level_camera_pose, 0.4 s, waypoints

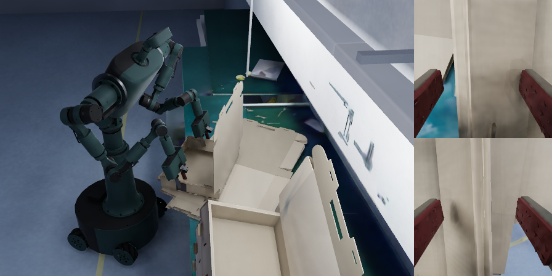R -117 1199 1397, 29 95 -9, -32 1 -95, 54. L -7 1198 1725, 22 97 -8, -33 0 -94, 54. Camera 1277, 0 56 83, 100 0 0
R471800599529595491468501405054 L498800681522597492467500406054

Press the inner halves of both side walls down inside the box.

R471801599529595491468501405048 L498801682522597492467500406048
